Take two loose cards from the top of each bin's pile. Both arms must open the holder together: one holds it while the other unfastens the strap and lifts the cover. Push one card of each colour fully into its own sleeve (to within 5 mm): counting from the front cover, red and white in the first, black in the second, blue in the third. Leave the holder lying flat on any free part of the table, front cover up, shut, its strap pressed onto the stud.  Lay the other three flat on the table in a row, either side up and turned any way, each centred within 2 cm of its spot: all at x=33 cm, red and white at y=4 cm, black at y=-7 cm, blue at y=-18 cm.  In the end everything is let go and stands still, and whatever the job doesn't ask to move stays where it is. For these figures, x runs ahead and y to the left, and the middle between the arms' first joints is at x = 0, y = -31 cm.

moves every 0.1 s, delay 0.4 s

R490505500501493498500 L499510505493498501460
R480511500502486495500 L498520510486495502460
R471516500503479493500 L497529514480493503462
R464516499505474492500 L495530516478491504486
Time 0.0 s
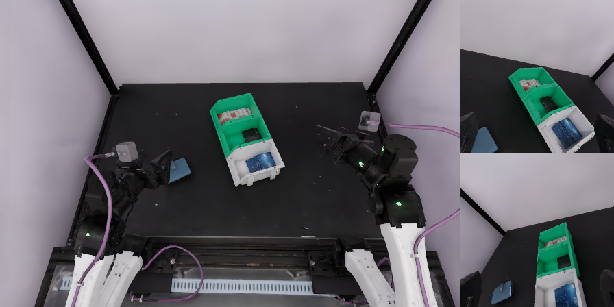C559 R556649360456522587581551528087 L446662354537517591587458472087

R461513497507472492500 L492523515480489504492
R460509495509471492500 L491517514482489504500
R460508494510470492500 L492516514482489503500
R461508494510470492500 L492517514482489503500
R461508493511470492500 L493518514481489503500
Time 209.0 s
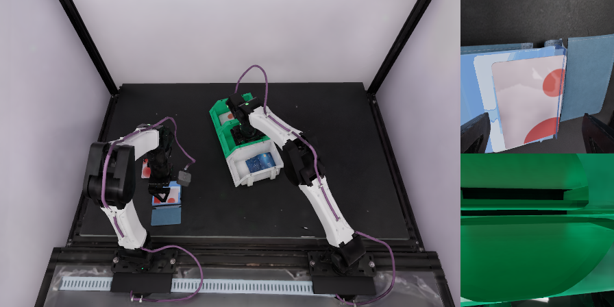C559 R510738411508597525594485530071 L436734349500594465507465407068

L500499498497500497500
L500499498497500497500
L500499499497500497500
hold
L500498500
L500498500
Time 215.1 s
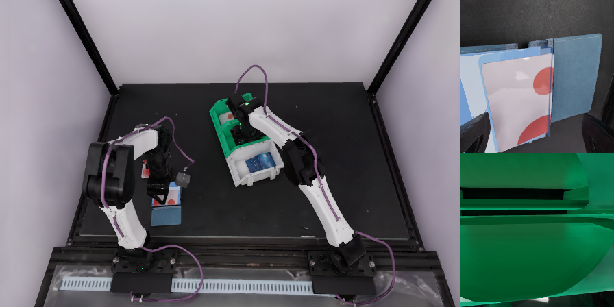C559 R510738411508597525594485530071 L436733347503592460506460408068

L499500504
L499500503
L499500502
hold
hold
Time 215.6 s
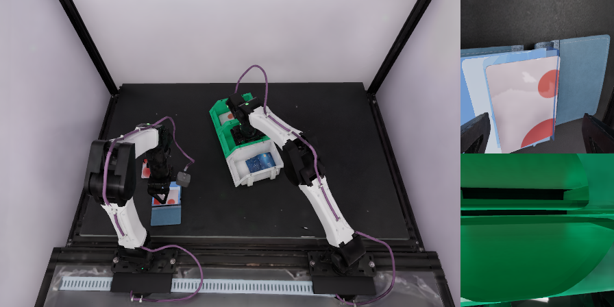C559 R510738411508597525594485530071 L436734348503592460505460409068

L499502500508500501500
L499505500516500501500
L499507499523500502500
L499508499526500502500
L500506500519500503500
L501504501512499503500
L501504499506499502500
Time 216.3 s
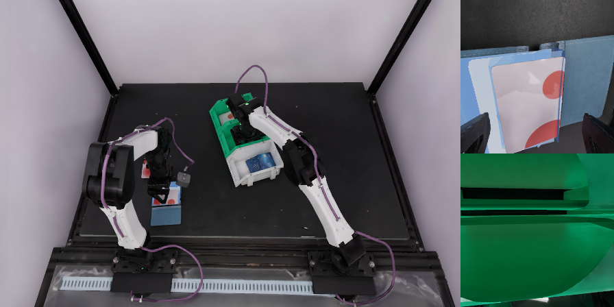C559 R510738411508597525594485530071 L436735348503594467505467406068

L500504493503498502500
L500503488
L500501488
L500500488
L500501488
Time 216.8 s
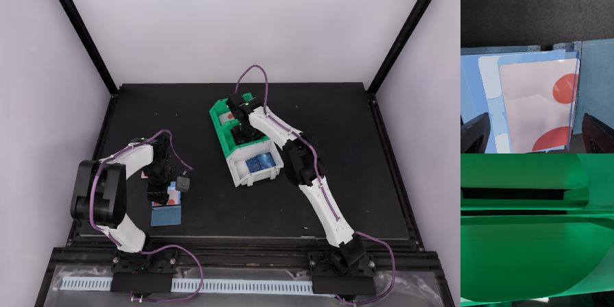C559 R510738411508597525594485530071 L436737349503599486504485401068

L500501489
L500501490
L500501491
L500501491
L500500492
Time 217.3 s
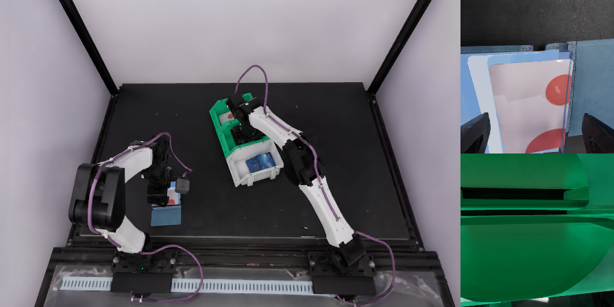C559 R510738411508597525594485530071 L436737348503599487505487401068

L500500495
L499500497
L499501498
hold
hold
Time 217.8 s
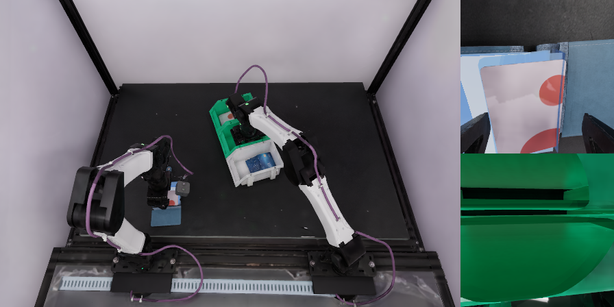C559 R510738411508597525594485530071 L436737346502599487505487401068

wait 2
L500498498492501500500
L500495496484501499500
L500492495477501499500
L501490495474501498500
L502492489480500497500
L502493483487500496500
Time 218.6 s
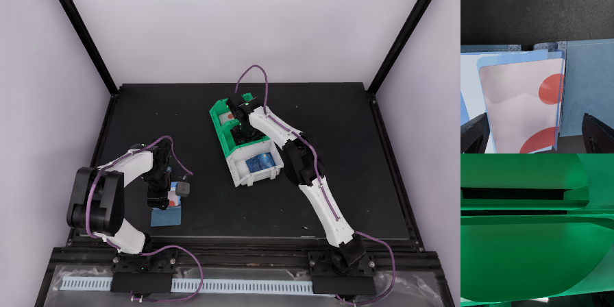C559 R510738411508597525594485530071 L436737345501599485506485401068

L502491475492500496500
L503488470493500497500
L503485466495500497500
L504484466496500497500
L505488464496500497500
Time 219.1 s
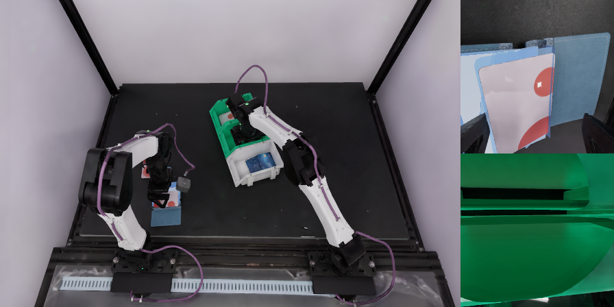C559 R510738411508597525594485530071 L436735344499594466506466406068

L506493463496500497500
L507501463495499497500
L506506465496498497500
L506496484497498497519
L505484503500498497519
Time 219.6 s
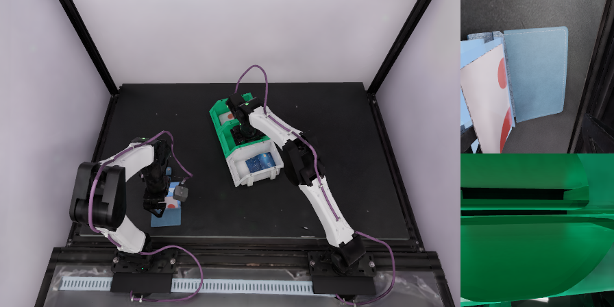C559 R510738411508597525594485530071 L435731334500594465505465406068

L505475523506499497512
L504470533509499497500
L503469535512499498500
L500469535512499499500
L497469535512499500500
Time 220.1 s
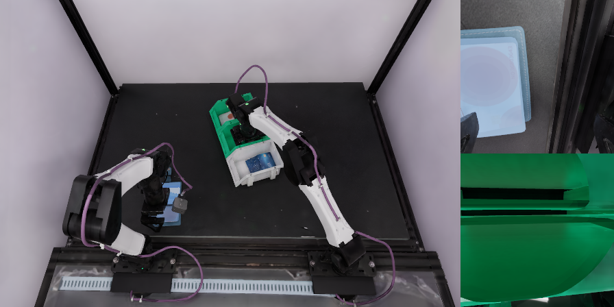C559 R510738411508597525594485530071 L435731326500593463505463407086

L495469536513499500500
L496477526509500500500
L496485514505501500500
L497491506
L497493504
